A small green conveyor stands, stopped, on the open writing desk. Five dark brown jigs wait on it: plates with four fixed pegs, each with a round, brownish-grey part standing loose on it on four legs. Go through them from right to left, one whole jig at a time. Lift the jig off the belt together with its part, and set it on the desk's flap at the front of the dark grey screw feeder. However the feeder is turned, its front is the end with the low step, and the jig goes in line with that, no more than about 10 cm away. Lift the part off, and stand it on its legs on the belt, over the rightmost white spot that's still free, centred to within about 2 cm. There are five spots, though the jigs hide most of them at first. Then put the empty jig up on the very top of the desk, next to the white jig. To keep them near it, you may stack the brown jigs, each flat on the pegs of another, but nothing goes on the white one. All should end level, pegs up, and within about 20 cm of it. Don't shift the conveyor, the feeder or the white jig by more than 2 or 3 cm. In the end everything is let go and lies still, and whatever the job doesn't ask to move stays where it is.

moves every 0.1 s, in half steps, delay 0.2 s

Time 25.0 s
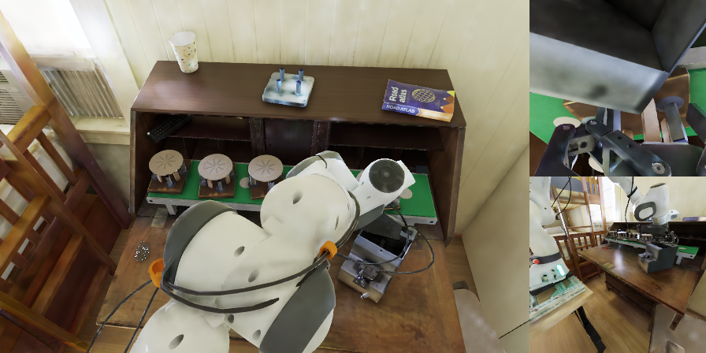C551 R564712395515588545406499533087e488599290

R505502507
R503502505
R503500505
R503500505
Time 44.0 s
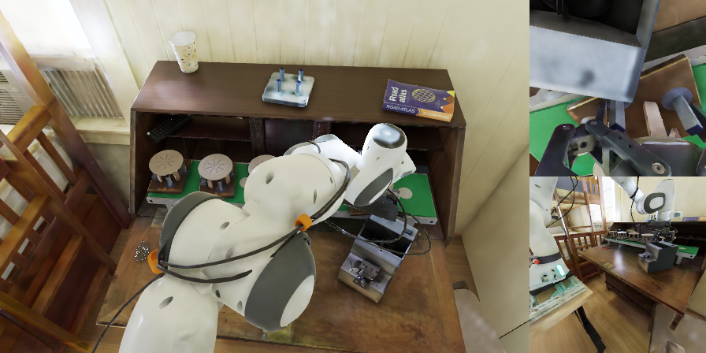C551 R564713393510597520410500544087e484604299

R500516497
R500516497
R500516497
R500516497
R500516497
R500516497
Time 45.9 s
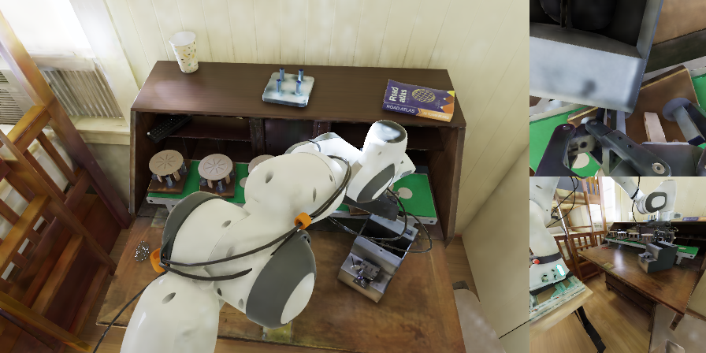C551 R563715391507599514410501544087e484605300

R493506492
R493506492
R493506492
R493506492
R493506492
R493506492
R493506492
R493506492
R493506492
R493506492
R493506492
R493506492
R493502492
R493500492
R493500492
R493500492
R494500495
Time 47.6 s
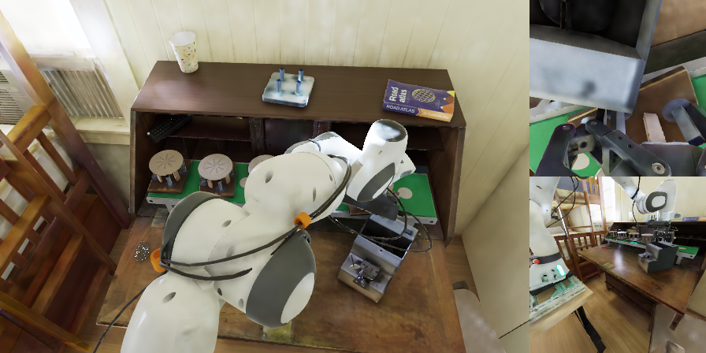C551 R563715391507599513411501545087e484605300

R494500495
R494500495
R494500495
R494500495
R494500495
R494500495
R494500495
R494500495
R494500495
R494500495
R494494495
R494490495
R494490495
R495490496
R495490496
R497490498
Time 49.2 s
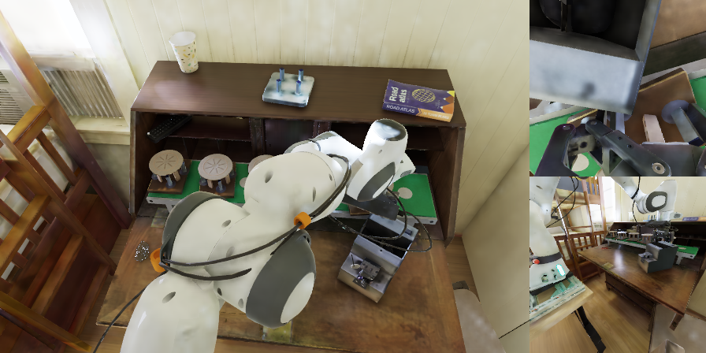C551 R563715390507599512410501544087e484605300

R497490498
R497490498
R497490498
R497490498
R498490499
R498490499
R500490500
R500490500
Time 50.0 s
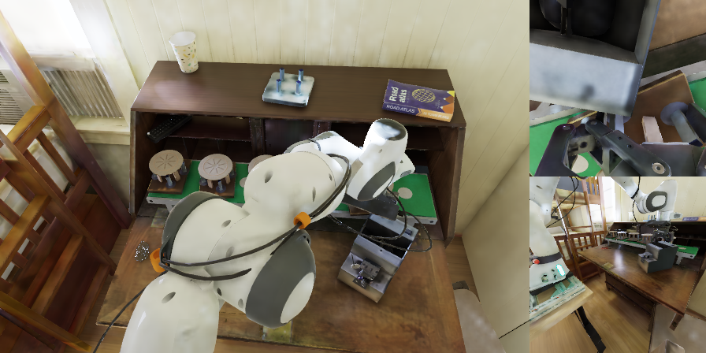C551 R562715390506599511410500544087e484605300

R500490500
R500490503
R500494503
R502496504
R502500504
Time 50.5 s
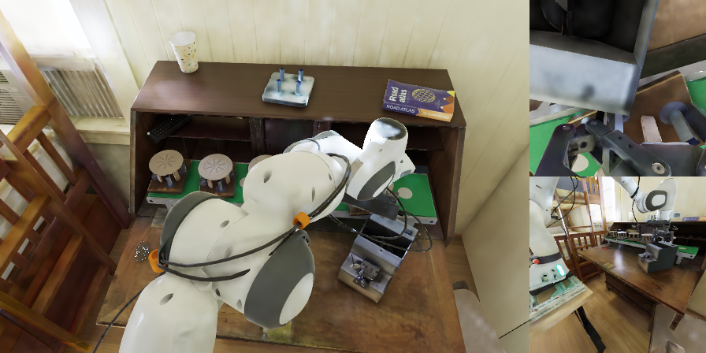C551 R562714389506599511410500544087e484604300

R503502502
R503504502
R503508502
R505512504
R506512505
R505510507
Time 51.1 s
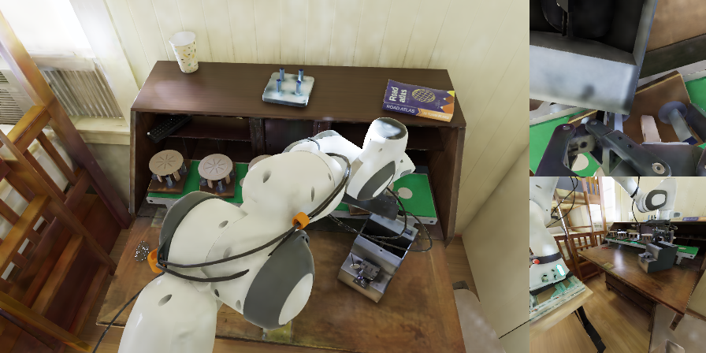C551 R562714389506599511410500544087e484604300

R507508508
R507508508
R507508508
R507508508
R507508508
R505508507
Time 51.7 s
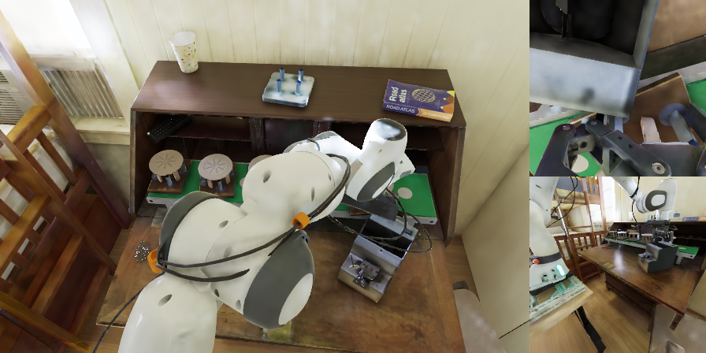C551 R562714389506599512410500544087e484604300

R505506507
R503504505
R503502505
R503502505
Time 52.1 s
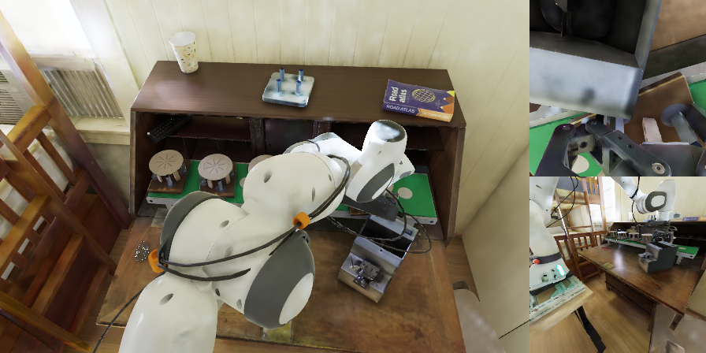C551 R562715389507599512410501544087e484604300

R503502505
R503502505
R503502505
R502502504
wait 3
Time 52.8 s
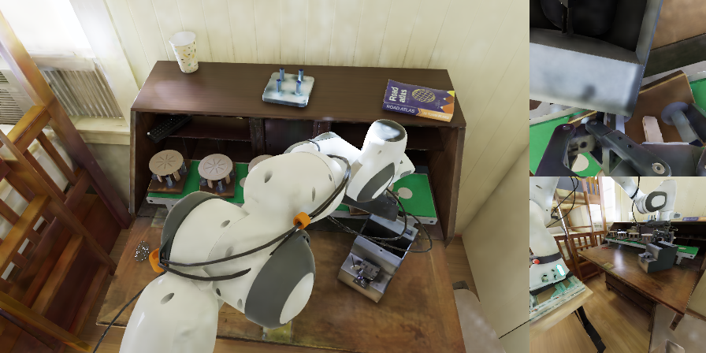C551 R563715390507599512410501544087e484605300

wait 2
R497500498
R495498496
R495498496
R495498496
R495498496
R495498496
R495498496
R495498496
R495498496
R495498496
R495498496
R495498496
R495498496
R495498496
R495498496
R495498496499500502481
R495498496499500502481
R498500496499502502484
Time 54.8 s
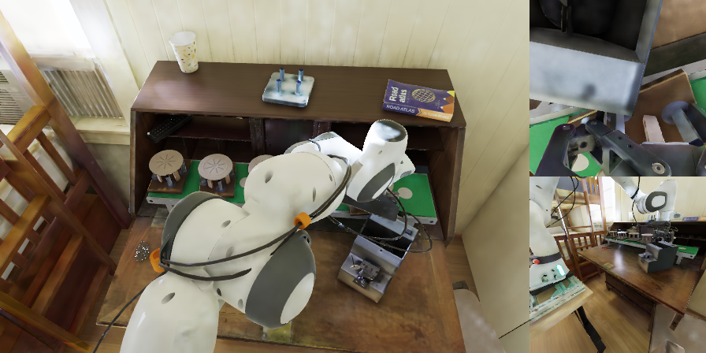C551 R563715390507599512410500544086e484605300

R500500497500502500485
R500500497500502500485
R500500497500502500485
R500494500
R503486502
R507476511
R511466519
R516452531
R524438544
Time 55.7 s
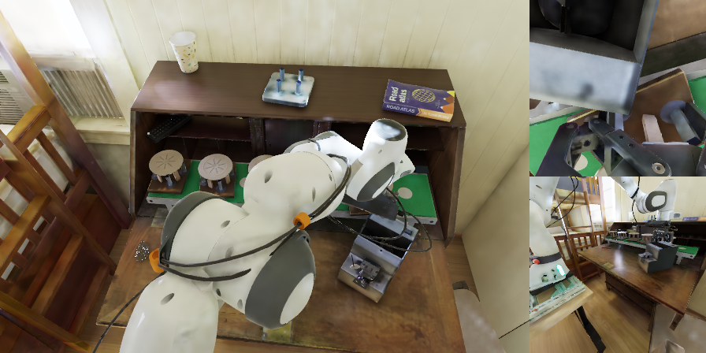C551 R562715390506599512410500544083e484605300

R526440544
R528444542
R529450538504500495490
R527454534505500494490
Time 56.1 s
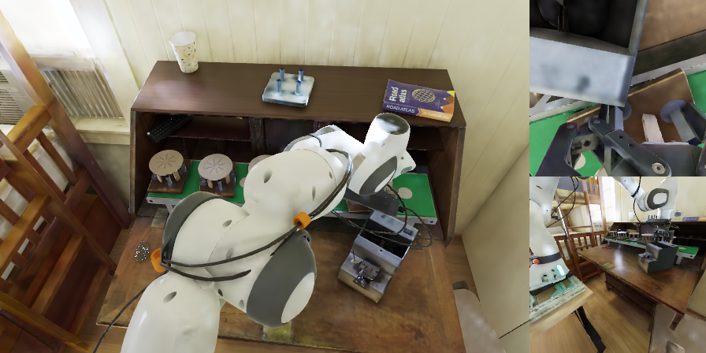C551 R562713391504599510410499544083e484605301

R528456532505500494490
R526458531505500494490
R526458528505500494490
R523462523504500495490
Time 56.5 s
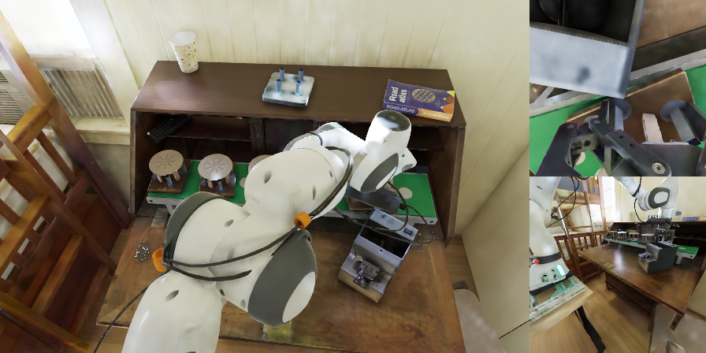C551 R562712392503599510410499544083e485606301

R516472515
R511484506
R504496501
R500504497
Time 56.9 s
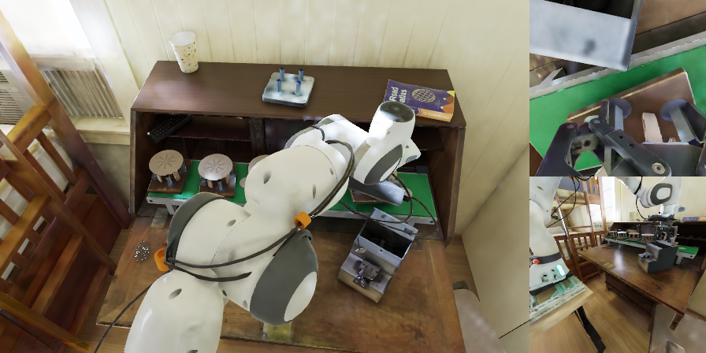C551 R565707396505599512410499544083e485607301

R498506496
R498504499
hold
hold
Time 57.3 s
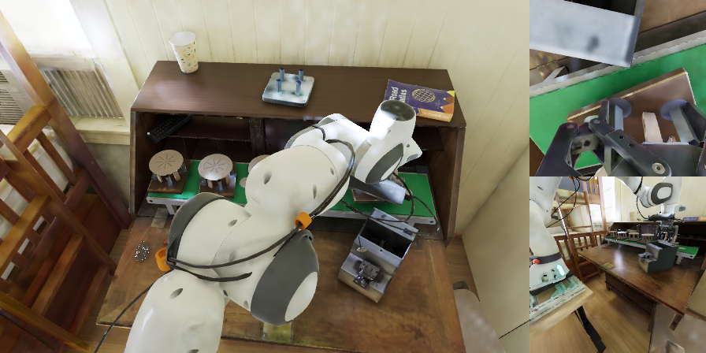C551 R565707396506599512410500544083e486607302

hold
hold
hold
hold
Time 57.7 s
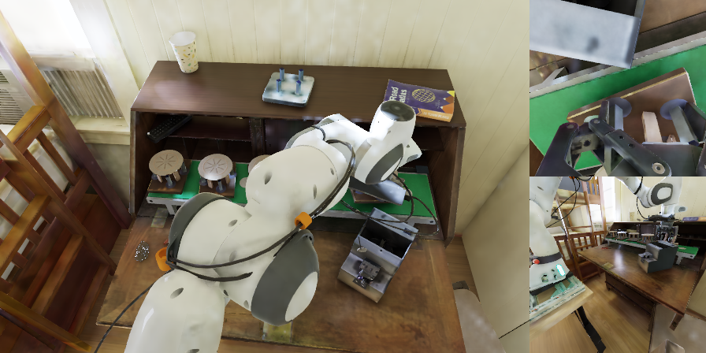C551 R565707396506599512410500544083e486607302

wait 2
R497498500505500497490
R499496502512500494490
R500494503519500489490
R496494499523500490490
R489494494526500490490
R485490490527500491490
R484490485521498493490
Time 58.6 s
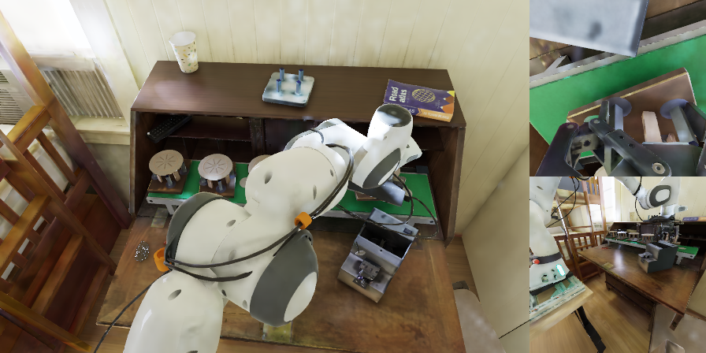C551 R568707398511598519411502545083e485606301

R482490481514496496490
R482490481508496499490
R484490485507496501490
R487492487506496499490
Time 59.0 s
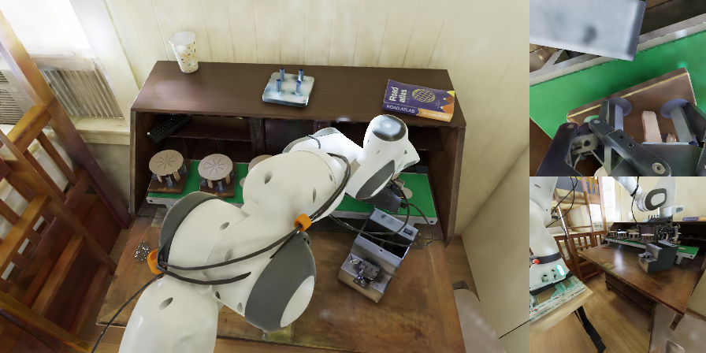C551 R567707398515595526411501546083e484603299

R492492488506496499490
R492496488
R492500488
R493502492
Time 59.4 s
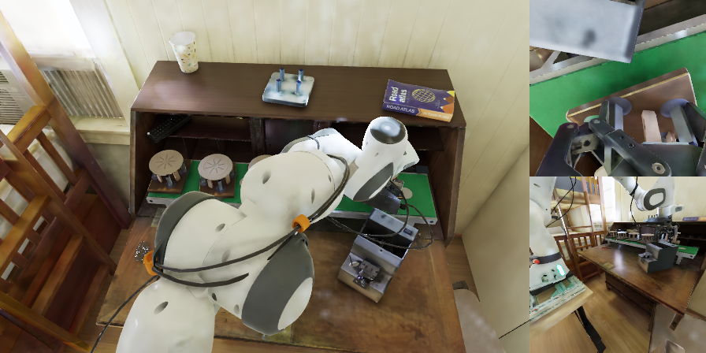C551 R567706398515595528411501545083e483602298

R495504496
hold
R502502504
R503500502
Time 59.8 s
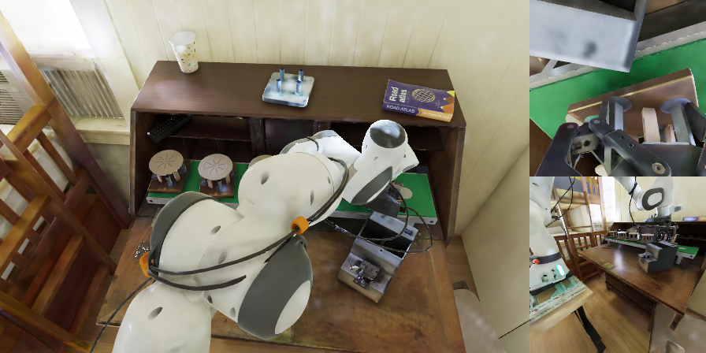C551 R565705396514595529411500545083e483600296

R503502502
R503502502
R503502502
R503502502
R503502502
R503502502
R501508498
R499516494496500502490
R497524490
R496534486492500504490
R492542484491500505490
R492550481488500506490
R492556478488500506490
R490560477487500507490
R491558480488500506490
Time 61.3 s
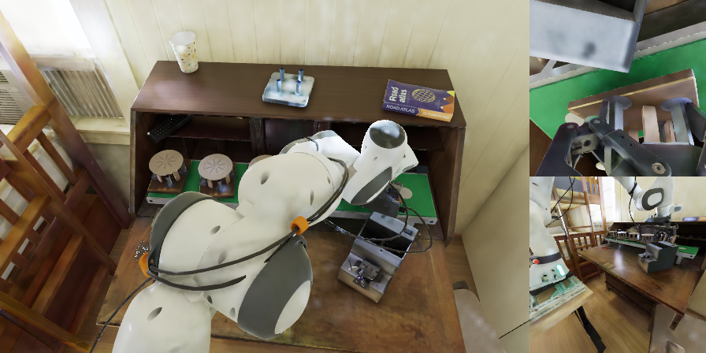C551 R565706396514595529411500545083e483600296

R492556481488500506490
R494548485489500504514
R496544486489500504505
R496538489490500503500
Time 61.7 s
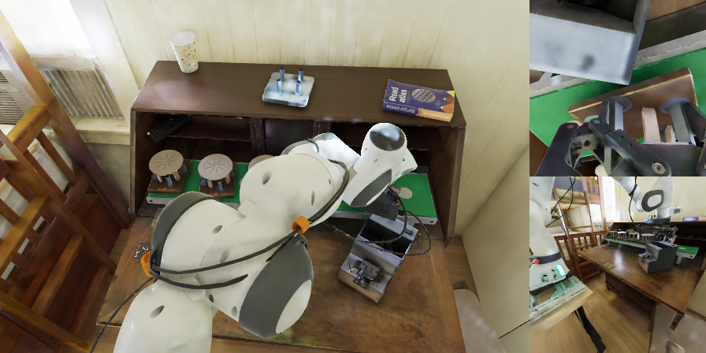C551 R565708395513595527411499545083e483601297

R496536489490500503500
R494512485490500503500
R492488481490500503500
R494460482490498503500
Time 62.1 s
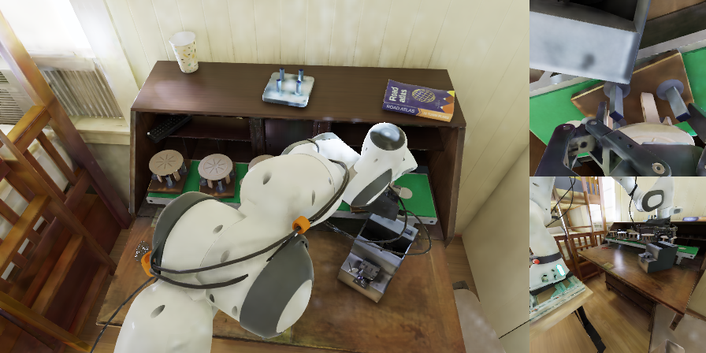C551 R565708395513595527411499545087e483601297

R491438483490496503500
R485436490490486503491
R480444497490474503491
R473470512489462504469
